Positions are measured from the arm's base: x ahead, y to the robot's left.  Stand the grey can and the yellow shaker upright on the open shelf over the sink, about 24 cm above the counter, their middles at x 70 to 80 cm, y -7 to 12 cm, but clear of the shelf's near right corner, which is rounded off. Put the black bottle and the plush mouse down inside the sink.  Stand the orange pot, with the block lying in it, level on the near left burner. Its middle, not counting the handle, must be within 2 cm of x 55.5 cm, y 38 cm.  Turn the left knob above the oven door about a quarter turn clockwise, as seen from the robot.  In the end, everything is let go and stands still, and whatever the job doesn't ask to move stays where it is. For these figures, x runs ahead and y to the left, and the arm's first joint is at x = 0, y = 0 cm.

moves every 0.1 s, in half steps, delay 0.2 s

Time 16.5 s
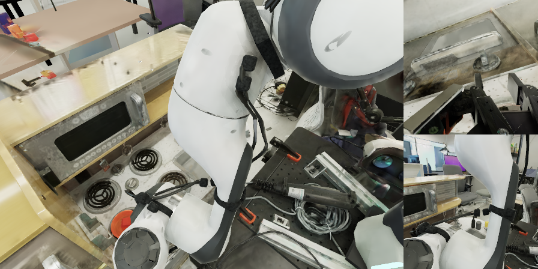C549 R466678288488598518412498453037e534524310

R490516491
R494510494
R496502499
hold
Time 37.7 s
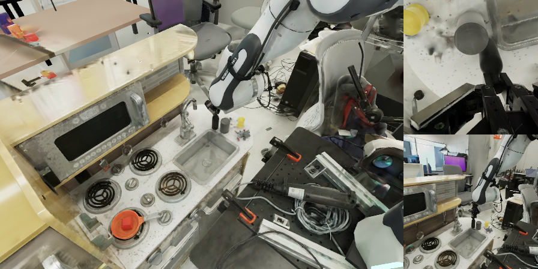C549 R516667428485597522416500445016e565523348

hold
hold
hold
hold
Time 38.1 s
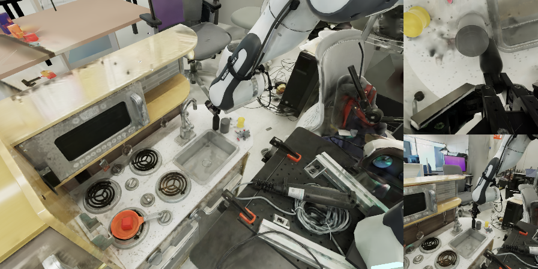C549 R516667428486597521416500445016e565523348

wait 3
R498466499499486502490
R498432499499470502490
R492402493499456502490
R490386486499448502490
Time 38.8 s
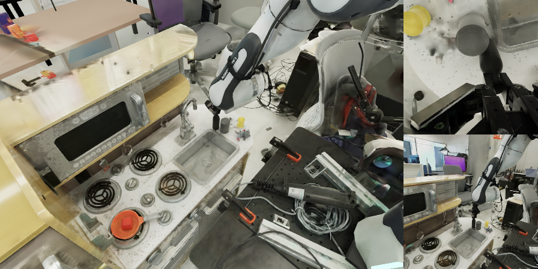C549 R516665428486597521419501442016e567520348

R497400457500444500490
R504424430500444500490
R507456433500458500490
R518482424500462500490
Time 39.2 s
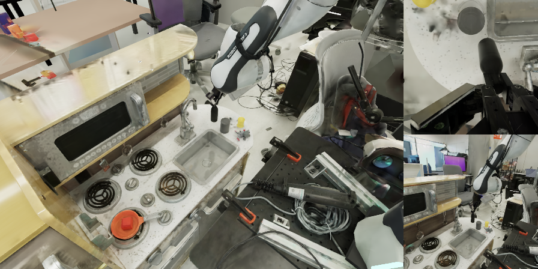C549 R514650424480597516435500424016e574511347

R529498423502464501490
R535504417503462503490
R528500440505470504490
R524504438504468506490
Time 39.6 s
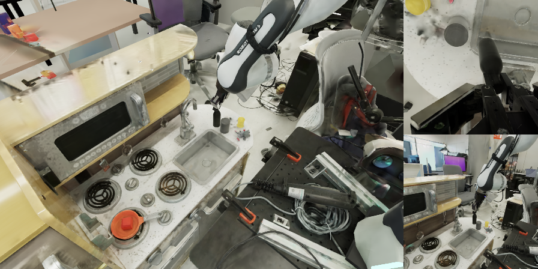C549 R517650412480597511450499414016e579505345

R518508437504464506490
R510508442506464506490
R506532456506462506490
R501552471506460506490
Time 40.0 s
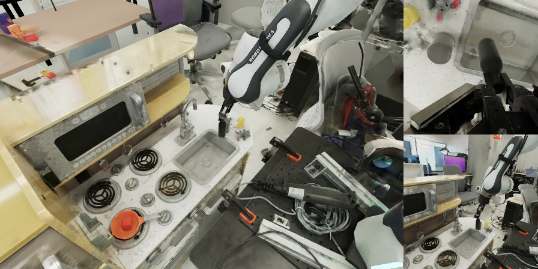C549 R521653400478597506463498407016e583503345

R494554486506464508490
R487574500505470510490
R483588507505476510490
R478584516507482511490
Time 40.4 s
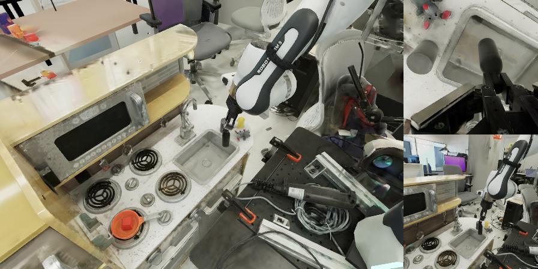C549 R524659393479598502480498402016e585506348

R476584524507488511490
R474578529508492509490
R475570532508494509490
R473560531508496507490
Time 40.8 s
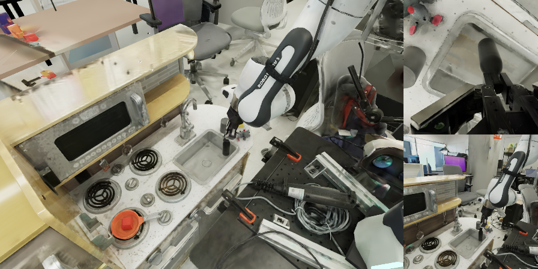C549 R525670391478597500486497401016e584514352

R473548531508496507490
R474540529508496507490
R474534529508496507490
R476532528508496507490
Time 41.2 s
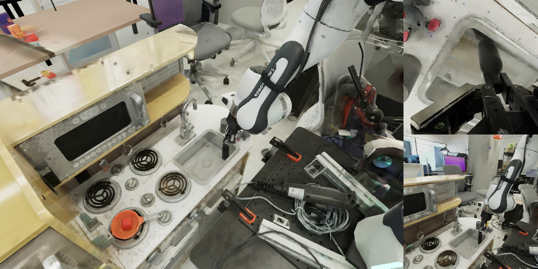C549 R524677392478597500486497401016e583520355

R479532527508496507490
R479532527508496507490
R479534525508496507490
R479528525508496507490
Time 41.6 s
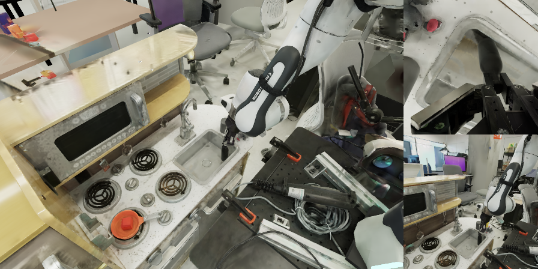C549 R524680392478597500487497401016e582522356

R479522525508496507490
R479516525508498507490
R479514525508498507490
R483512522506498506490
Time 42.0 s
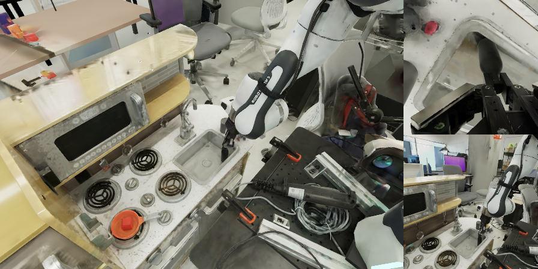C549 R524682393477597501487497401016e582525357

R487510513
R494506506
hold
hold
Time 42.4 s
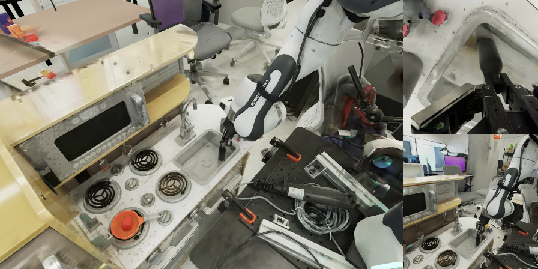C549 R521684395474597503488500401016e581527358

R503494499
R503494499
R503494499
R503494499
R503494499
R503494499
R503494499
R501494498
R501494496
R499496496
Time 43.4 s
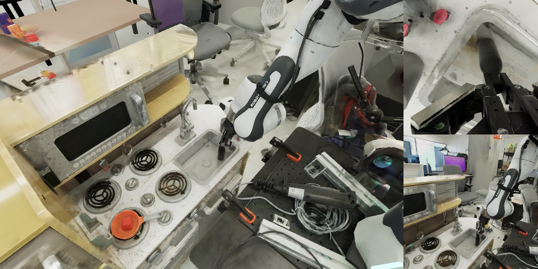C549 R521684396474597503488500401016e582528358

R500496494
R500498494
R502498494
R504498495
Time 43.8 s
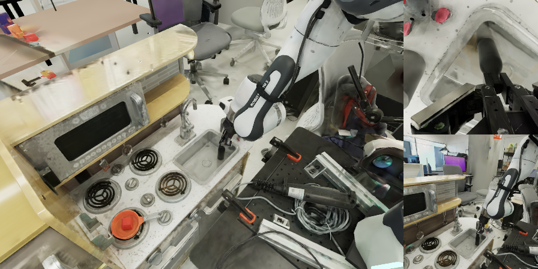C549 R521683396474597504488500401016e582528358

R503500497
hold
hold
hold
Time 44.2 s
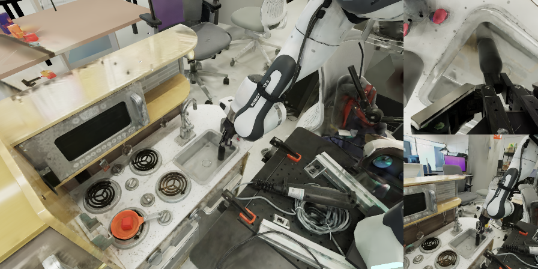C549 R522683395474597503488500401016e582528358

hold
R500500500500500500526
R500500500500500500526
R500500500500500500526
R500500500500500500517
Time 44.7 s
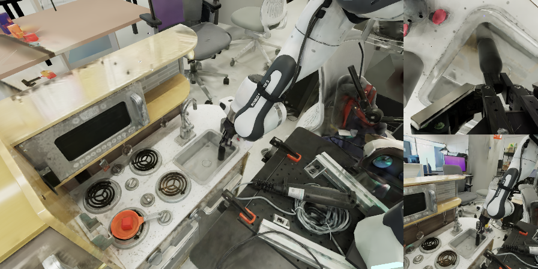C549 R521683395474597503488500401025e582528358

R500500500500500500508
hold
hold
hold
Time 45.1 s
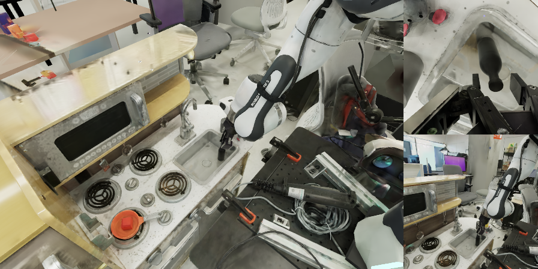C549 R521683395474597503488500401042e583526357

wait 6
R508462501
R519424500500504500500
R520404502504516501500
R522398505505528504500
R515408505509540505500
R508420507510550507500
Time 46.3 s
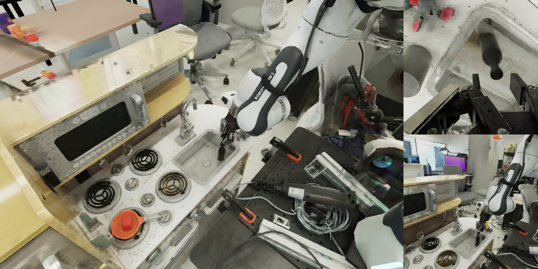C549 R523673397473596506483501401042e584520355

R506432508512554508500
R503436511515556507500
R501436515517556507500
R500434519517556507500
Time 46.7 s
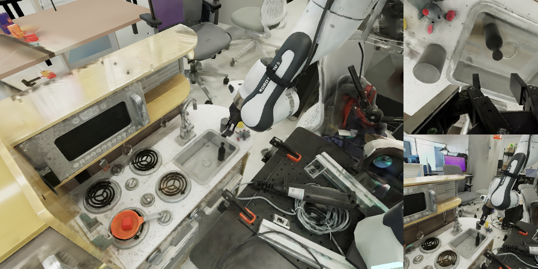C549 R524663398471594516460504408042e581511349

R501430521517558507500
R503430522517558507500
R503434522518558510500
R501438521518556510500
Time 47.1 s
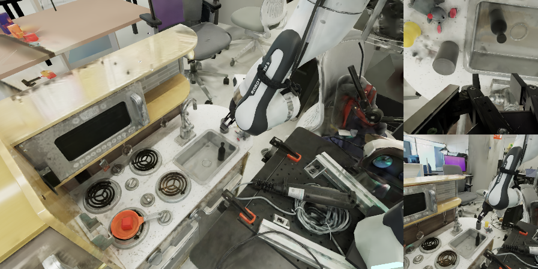C549 R524654401474592530437508423042e573505341

R503464522518556510500
R505490523518556508500
R503516524518556508500
R502536526518556508500
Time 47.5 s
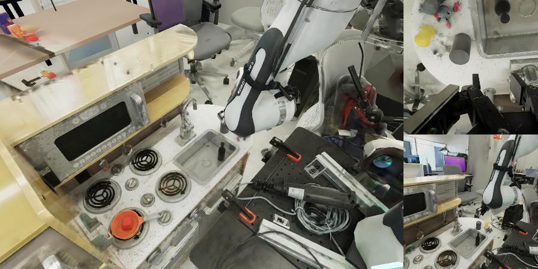C549 R524647403480588542418508444042e564503333

R498550533520556509500
R495558541523556507500
R494562544523554507500
R492562546525554508500
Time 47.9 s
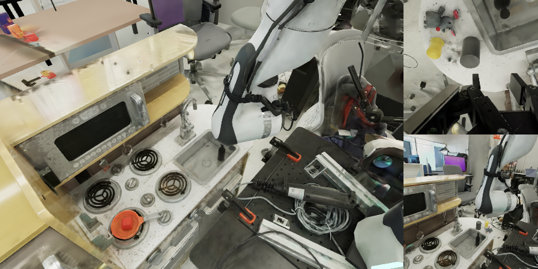C549 R526651403490586551405506469042e554508328

R491546541522538505500e406598445
R492542539522536505500e409600431
R493538535520534504500
R490534530518534504500
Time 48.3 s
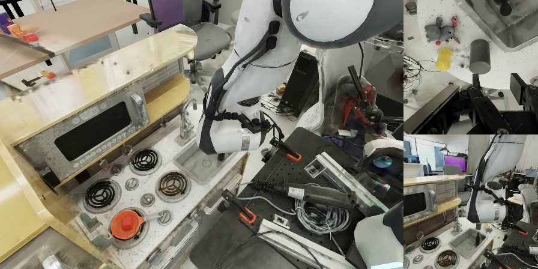C549 R526658406499582557400504492042e542519322

R483526526514522502500
R481524527514518502500
R483524526512518502500
R489524528512520502500
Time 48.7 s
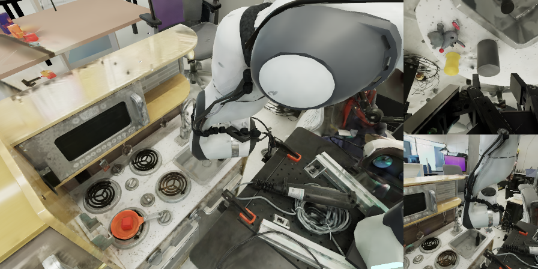C549 R527662408507580560400503508042e532529310

R483522526514518502500e442628366
R473522525518514502500e453640359
R472516522519508500500
R476512522517502499500
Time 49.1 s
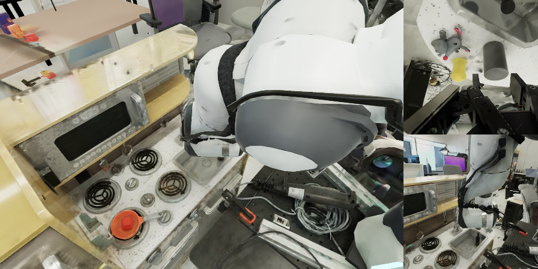C549 R528664409513580559402501519042e527537300

R483508522513498498500
R482504524508498501500
R480496523508498502500
R475494519506498502500
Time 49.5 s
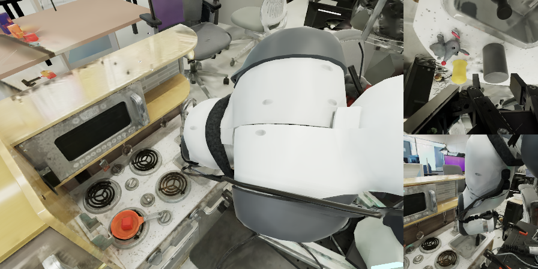C549 R528666409515577562402502522042e525546290

R477500512506498502500
R486502504e498516493
R494504498e499512496
R501504498
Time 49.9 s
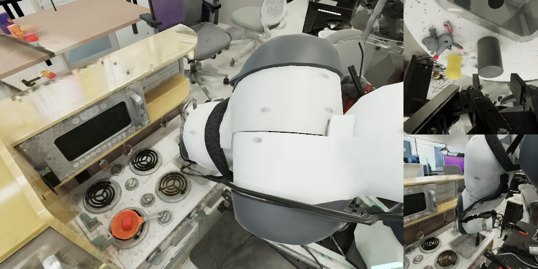C549 R525665412514576563402500521042e524548290

hold
R502496501
R501494503
R500494500
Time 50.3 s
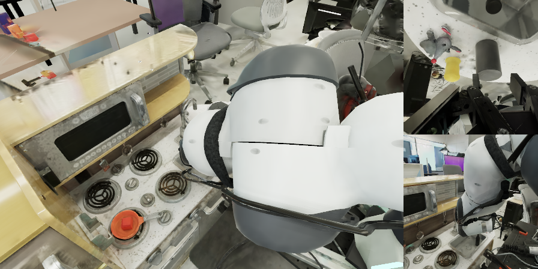C549 R525666412514575564402500521042e524550289

hold
hold
hold
R503500497
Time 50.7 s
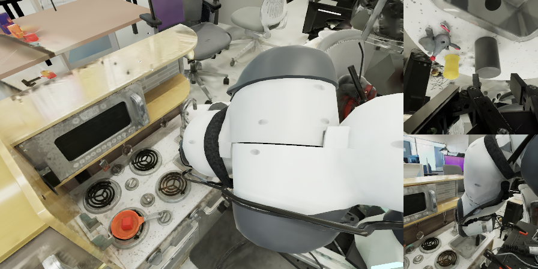C549 R525666412514575565402500521042e524550289

R505500497
R506514508497500501527e502498526
R507530519497500501527
R505540529497500501524
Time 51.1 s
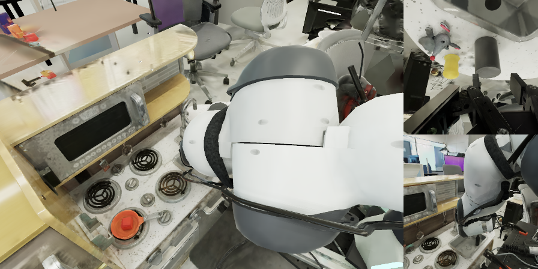C549 R525666412514575565402500521045e524550290

R502546540498498499515
R499548548500496500506
R499554548e510550554
R497544537501494498500
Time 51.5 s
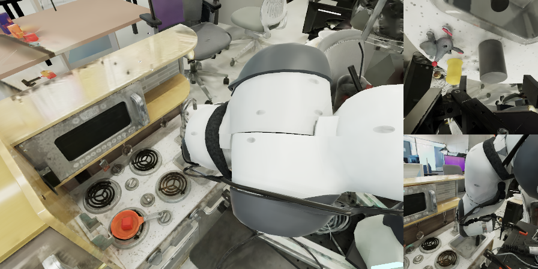C549 R527671416514576564403499523069e525553295

R497542535501494498500
R496538532501494498500
R493536529501494498500
R494530525501494498500
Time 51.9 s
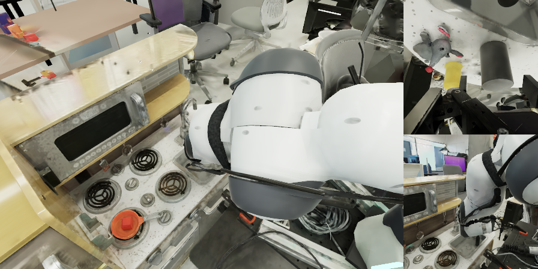C549 R528675419514576564403499523069e526556300

R495530522501494498500
R495528522
R495528522501494498500
R497528522499494496500
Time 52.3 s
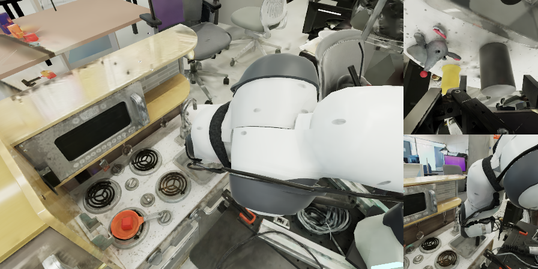C549 R528678422514576564403499523069e526559302

R497530522
R498526520e508524520
R497524516e507518519
R498518514
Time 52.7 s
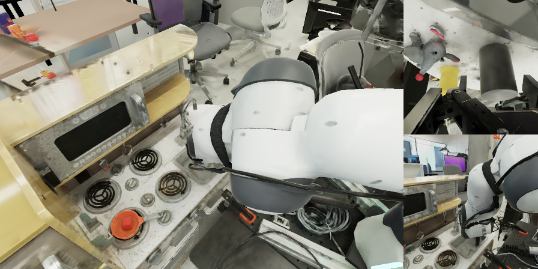C549 R528680423514575564402500521069e527561303

R499514510
R496512505
R495512503
R495510503
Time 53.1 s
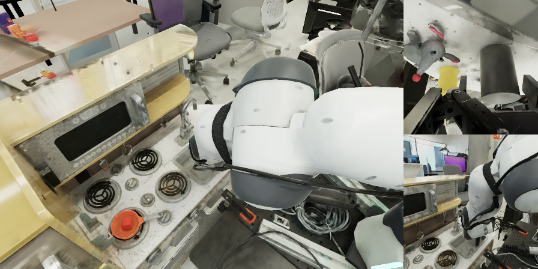C549 R528681425514576564402501521069e527562305

R499508504
R501506504
R501504504
hold
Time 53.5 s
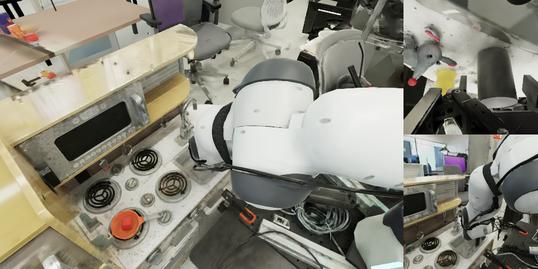C549 R528682425514576564402501520069e528563305

hold
hold
R500496500
R502496501
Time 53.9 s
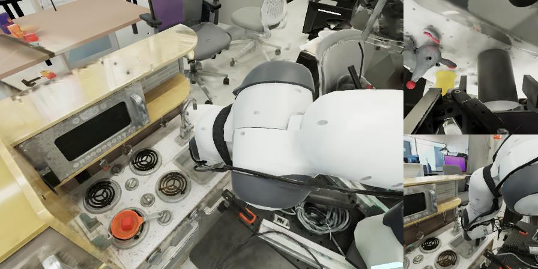C549 R527682425514576564402501520069e528563305

R502496501
R502496501
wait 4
R501500496500502500460
R501498496500502500460
R501500496500500500460e500496500
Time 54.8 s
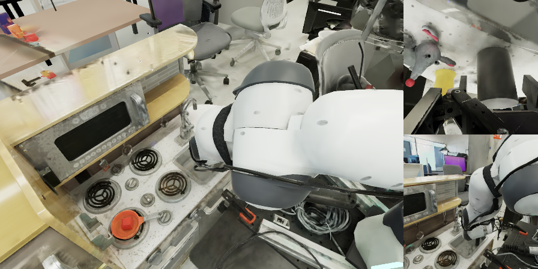C549 R528682425514575564402500520066e528563305

R501500496500500500460e500496500
R502500494500500500460
R502500494500500500460
R497464482500490500460
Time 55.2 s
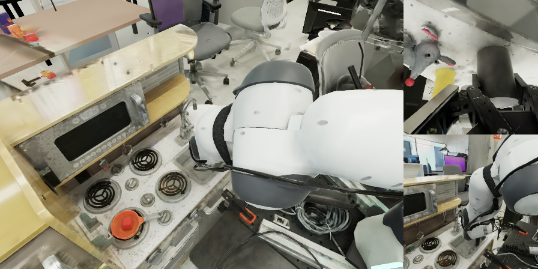C549 R528682426514575564402500521043e528563306

R493426470500478500460
R481390456496468499490
R467356454491464501490
R451326455489464503490
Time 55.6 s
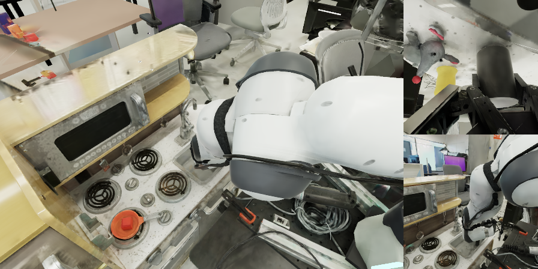C549 R528679422510572568401501513043e530554311

R466358462489472501490e550318529
R467364447492472499490
R468368435492468498490
R465364426495464496490
